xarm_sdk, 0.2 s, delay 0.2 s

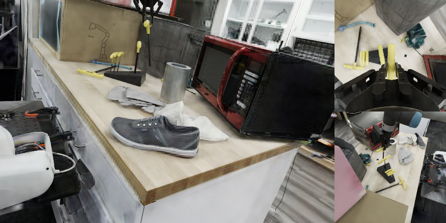R 700 259 293, 21 8 -97, 77 -63 12, 19. Camera 130 -665 300, 61 70 -36, 79 -58 20
arm.set_servo_cartesian([699.5, 259.3, 292.7, 173.3, -11.1, 52.1])
arm.set_gripper_position(191)

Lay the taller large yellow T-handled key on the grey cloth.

arm.set_servo_cartesian([608.7, 170.1, 295.3, 158.0, -8.6, 44.9])
arm.set_gripper_position(0)
